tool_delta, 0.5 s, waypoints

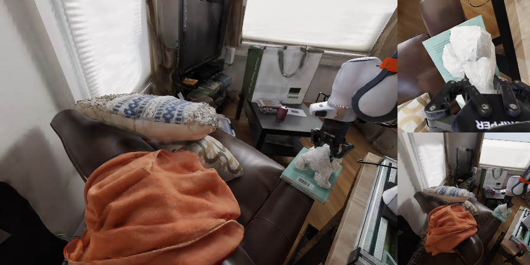R 504 431 484, 13 99 -9, 34 -13 -93, 48. Camera 717, 4 58 81, 100 -7 0

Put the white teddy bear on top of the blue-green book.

R499499505499499499462
